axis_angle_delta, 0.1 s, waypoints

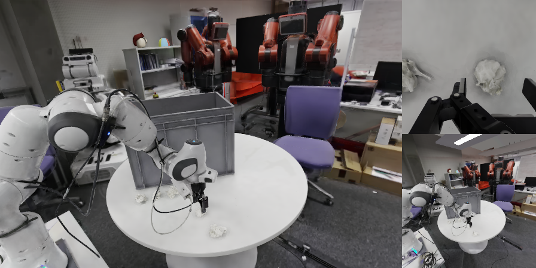R 574 -203 46, 0 2 -100, 30 96 2, 73. Camera 63 -768 745, 64 65 -40, 69 -72 -7

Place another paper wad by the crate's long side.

position: 0.2 -0.2 -1.7; rotation: -0.98 0.20 -0.09 1.0; gripper: 7.3
